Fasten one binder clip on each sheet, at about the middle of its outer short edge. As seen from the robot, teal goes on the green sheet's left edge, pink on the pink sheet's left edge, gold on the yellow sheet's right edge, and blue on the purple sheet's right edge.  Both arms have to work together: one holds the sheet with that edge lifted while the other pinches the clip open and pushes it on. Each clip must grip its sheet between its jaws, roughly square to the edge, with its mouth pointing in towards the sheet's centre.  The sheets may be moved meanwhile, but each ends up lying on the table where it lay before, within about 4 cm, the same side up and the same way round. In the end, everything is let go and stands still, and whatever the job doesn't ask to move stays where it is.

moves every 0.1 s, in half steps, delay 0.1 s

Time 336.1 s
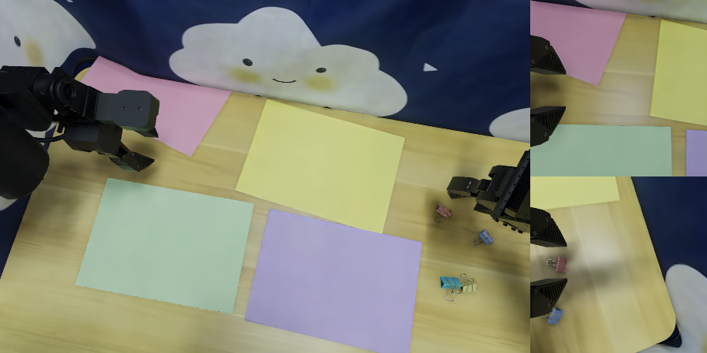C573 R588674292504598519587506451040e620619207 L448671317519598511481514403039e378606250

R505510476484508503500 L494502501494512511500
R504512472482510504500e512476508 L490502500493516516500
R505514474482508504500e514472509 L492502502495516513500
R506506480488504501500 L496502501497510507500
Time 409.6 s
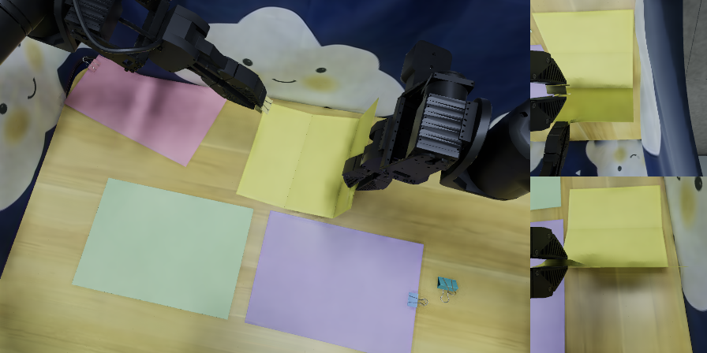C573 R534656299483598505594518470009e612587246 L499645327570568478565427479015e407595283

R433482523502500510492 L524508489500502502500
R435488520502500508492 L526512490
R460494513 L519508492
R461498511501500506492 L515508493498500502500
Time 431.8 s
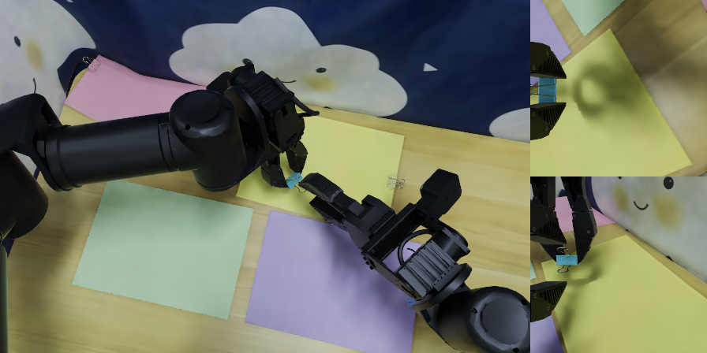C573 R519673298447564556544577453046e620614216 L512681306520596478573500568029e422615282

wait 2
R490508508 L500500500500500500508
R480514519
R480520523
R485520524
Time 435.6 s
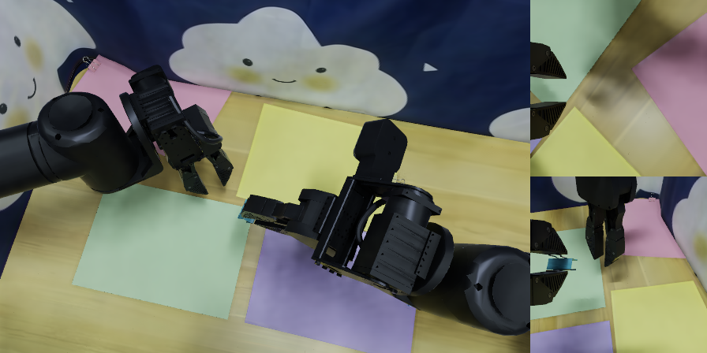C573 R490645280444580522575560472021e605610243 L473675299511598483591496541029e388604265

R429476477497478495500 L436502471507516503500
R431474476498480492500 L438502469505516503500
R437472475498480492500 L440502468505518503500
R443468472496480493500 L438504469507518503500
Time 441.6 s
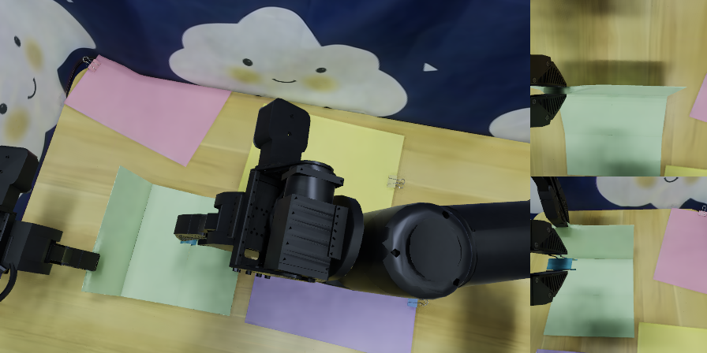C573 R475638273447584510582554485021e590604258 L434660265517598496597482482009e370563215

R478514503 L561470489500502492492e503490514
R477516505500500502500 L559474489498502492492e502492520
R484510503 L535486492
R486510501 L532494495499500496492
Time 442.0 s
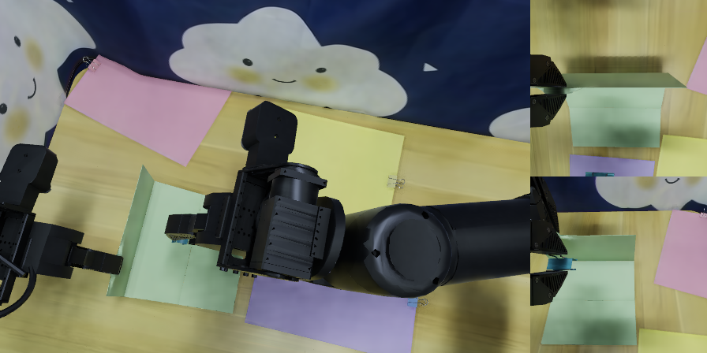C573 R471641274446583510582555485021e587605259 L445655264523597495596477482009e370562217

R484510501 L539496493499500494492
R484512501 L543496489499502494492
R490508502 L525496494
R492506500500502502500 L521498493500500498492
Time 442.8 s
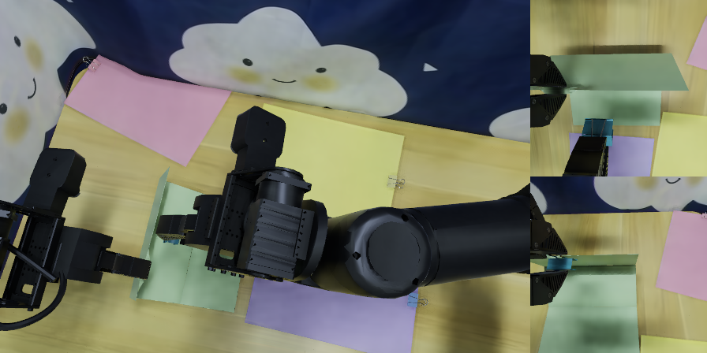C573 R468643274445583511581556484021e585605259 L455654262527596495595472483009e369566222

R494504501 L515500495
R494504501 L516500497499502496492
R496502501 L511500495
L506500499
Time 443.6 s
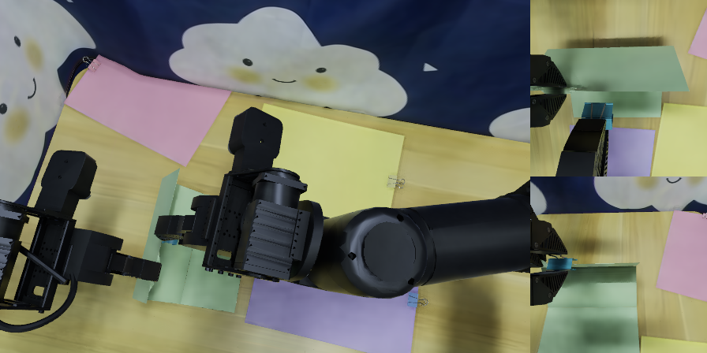C573 R467643274445583511581556484021e585605260 L458654261529595494594470482009e369566224

hold
hold
R492510502
R484520503
R486524501
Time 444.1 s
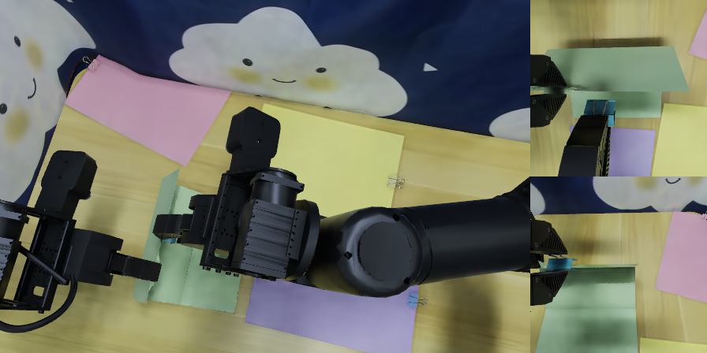C573 R465646275445583511581556484021e583606260 L459654261529595494594470482009e369566224

R488522501
R488522501
R488522501
R490518500
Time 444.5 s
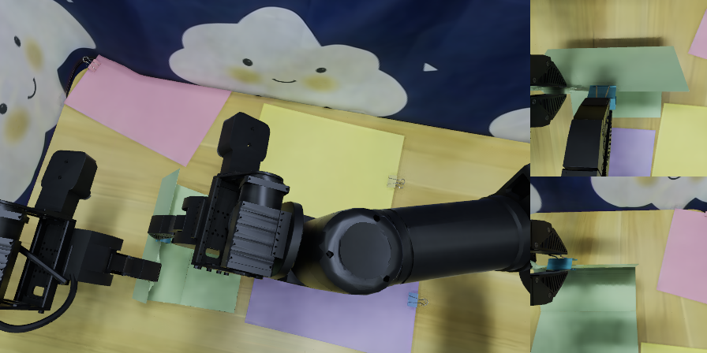C573 R463650275445583511581556484021e581607260 L459654261529595494594470482009e369566224

R492516500
R496508499500498500523
R500502498498498500523
R500500498498500500518
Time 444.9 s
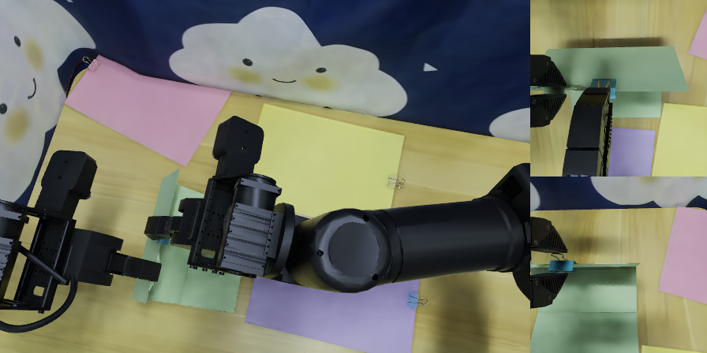C573 R462652275445583510582556485036e581608260 L459654261529595494594470482009e369566224

R500500500500500500507
hold
R500498500
R512480497
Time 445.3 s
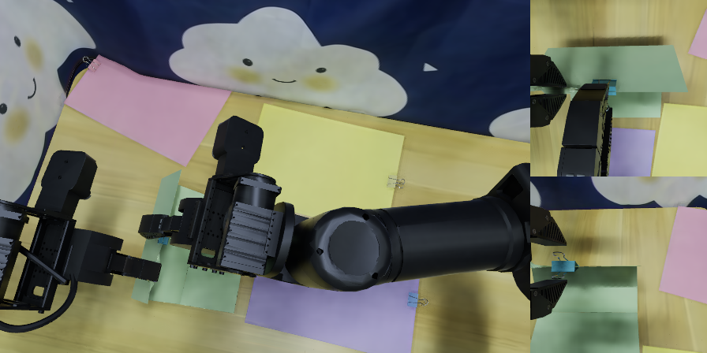C573 R462652275445583510582556485043e581607260 L459654261529595494594470482009e369566224

R522462497
R538448498500502502518 L476500503501500504492
R548444496500502502518 L453500508502500508492
R536462496502500500513 L463498510501498506492
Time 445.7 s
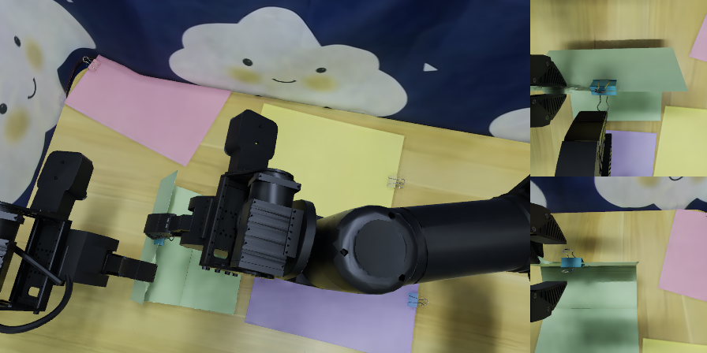C573 R469643273445583509581556484055e586605259 L454654261526596494594473481009e369564222

R536462496502500500505 L461502511501498504492
R545456490 L449506509501500506492
R534462499 L459504511501498506492
R515482501 L459510509501498506492e506482489
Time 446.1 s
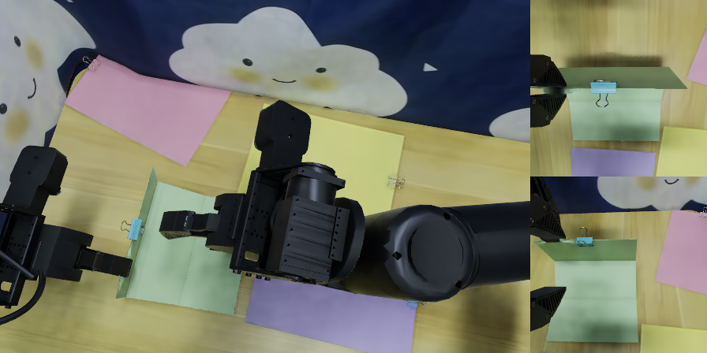C573 R476636273445583510581556484059e592603257 L446655263523597496596477482009e370560218

R504496499e501508496 L447518510502500508492e507480486
Re500508498 L437526510500498508492
L441530509499498506492
L444538508500498508492
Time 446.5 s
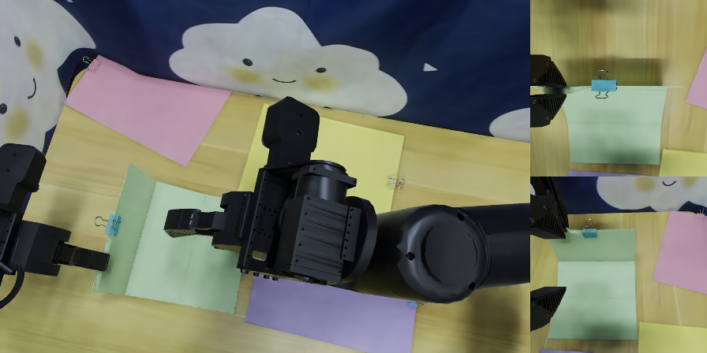C573 R476636273445583510581556484059e592603257 L434660266518598497597482481009e371558216

L449540509500498508492
L454544506499500506492
L456550504499500506492
L462554502499500506492
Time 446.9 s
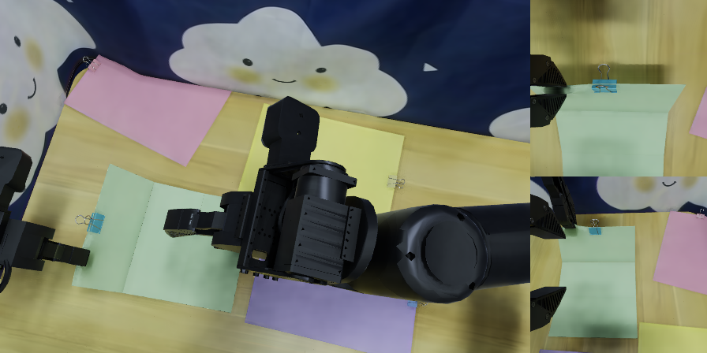C573 R476635273445583510581556484059e592603257 L424668268512599498597488481009e370560217

L464556502500498508492
L467558501500500508492e497510525
L471560498500502508492e498514529
L478562495498500509492
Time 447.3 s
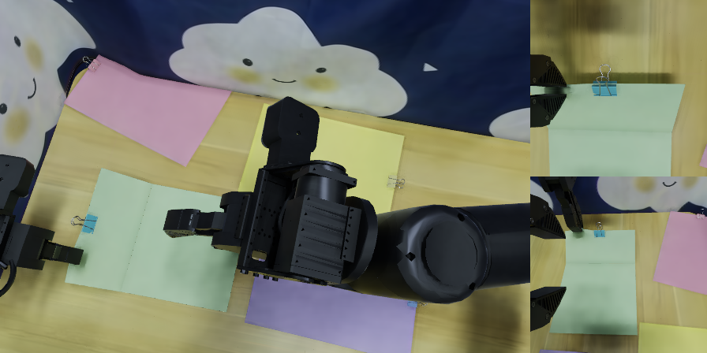C573 R476635272445583510581556484059e592603257 L416681270505600500598495480009e369564221

L485562495498500509492
L491552496499500506492
L495540495499500504492
L497522495498500502520
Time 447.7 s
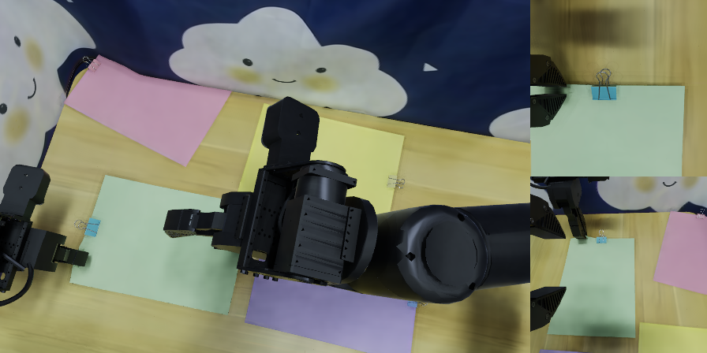C573 R476635272445583510581556484059e592603257 L415690270501600500598499479009e369568225

L499508494498500502520
L497502497500500502517
L502502498500500500507
L499474496500500500518
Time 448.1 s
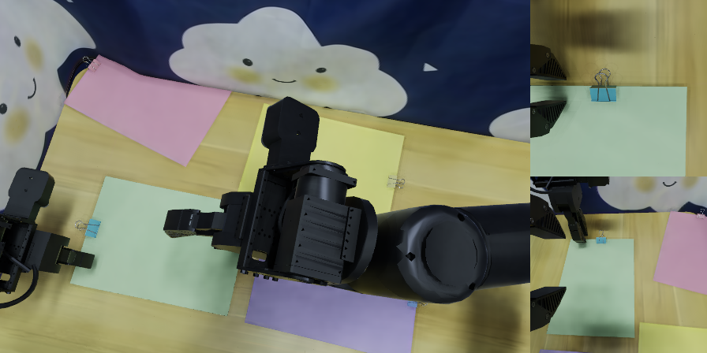C573 R476635272445583510581556484059e592603257 L415691270500600500598500479027e369568225

L500444498498500500517
L499432506502500500529
L500440510504500499521
L501452506502500500514e509466486
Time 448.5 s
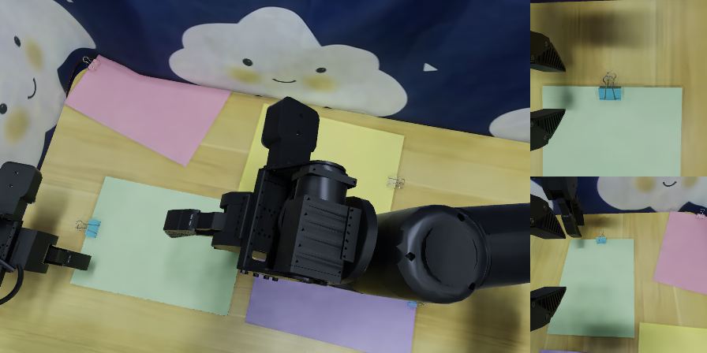C573 R476635272445583510581556484059e592603257 L414680269500600499598500480055e370562221

L501466506502500500505e509474494
L500474500
L502476498
L500478502
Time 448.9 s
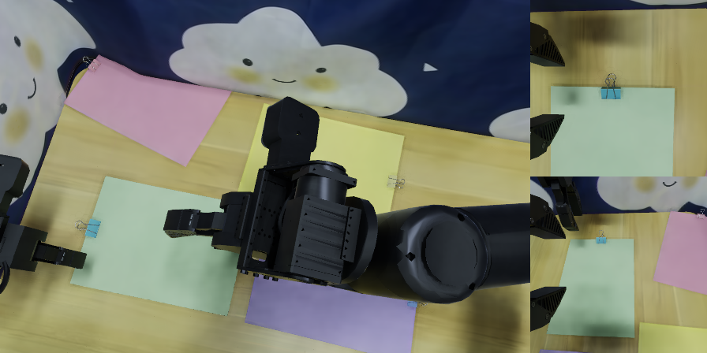C573 R476635272445583510581556484059e592603257 L414674269500600500598500480059e371558219

L501482504
L501484504
L500484502
L500482502
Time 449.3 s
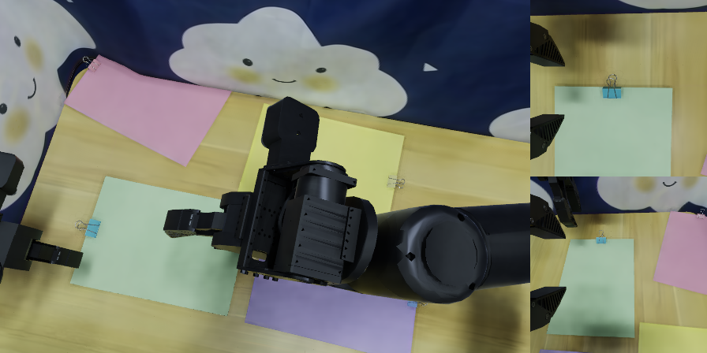C573 R476635272445583510581556484059e592603257 L414671269500600500598500480059e372556218

L502484502
L500490502
L500496502
hold
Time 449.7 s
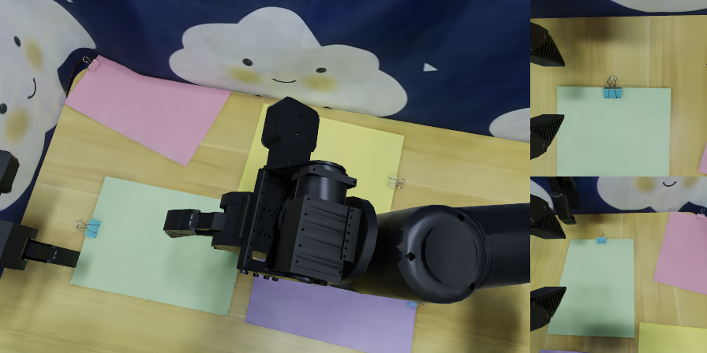C573 R476635272445583510581556484059e592603257 L414669269500600500598500480059e372555217

hold
hold
hold
hold
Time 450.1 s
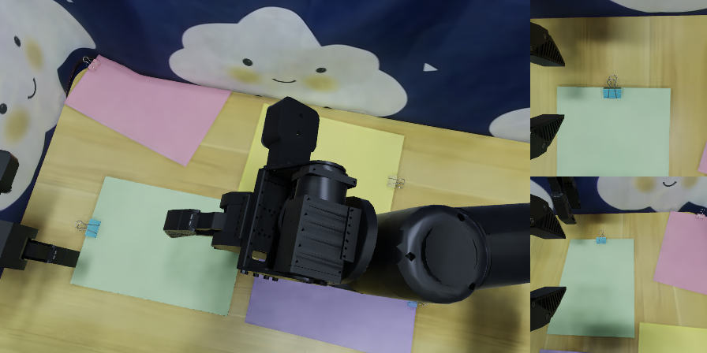C573 R476635272445583510581556484059e592603257 L414668269500600500598500480059e372555217

hold
hold
hold
hold
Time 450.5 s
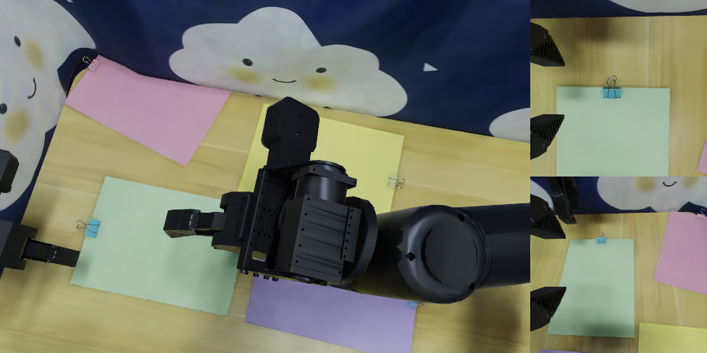C573 R476635272445583510581556484059e592603257 L414668269500600500598500480059e372555217

hold
hold
hold
hold
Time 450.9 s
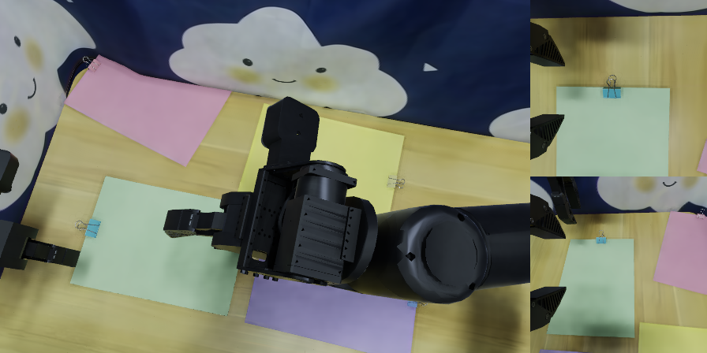C573 R476635272445583510581556484059e592603257 L414668269500600500598500480059e372555217

done
